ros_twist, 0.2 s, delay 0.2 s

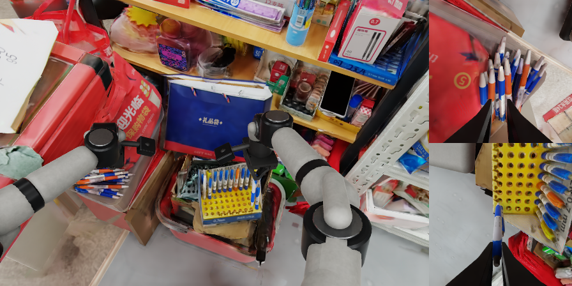R 487 -204 106, -33 -1 -94, 93 17 -33, 8. L 516 173 97, -4 14 -99, -99 -12 2, 15. Camera 101 -82 970, 49 -1 -87, 1 -100 2

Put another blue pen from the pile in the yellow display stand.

right_twist: {linear: {x: -0.010, y: 0.006, z: -0.021}, angular: {x: 0.00, y: 0.00, z: 0.00}}
right_gripper: {position: 0.002}
left_twist: {linear: {x: -0.006, y: -0.003, z: -0.040}, angular: {x: -0.02, y: 0.01, z: 0.03}}
left_gripper: {position: 0.009}
